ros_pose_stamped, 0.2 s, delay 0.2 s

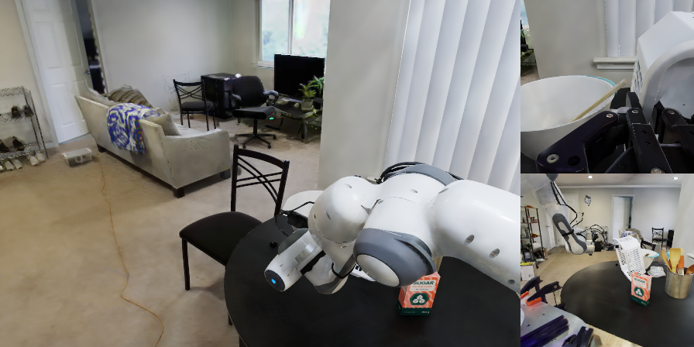R 769 37 261, 63 -78 -3, -78 -62 -7, 13. Camera -114 534 904, 87 -25 -41, -28 -96 -1
pose: {position: {x: 0.7694, y: 0.0365, z: 0.2606}, orientation: {x: 0.635, y: -0.331, z: 0.639, w: 0.280}}
gripper: {position: 0.0127}

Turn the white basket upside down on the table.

pose: {position: {x: 0.7817, y: 0.0469, z: 0.2451}, orientation: {x: 0.625, y: -0.289, z: 0.661, w: 0.300}}
gripper: {position: 0.0000}
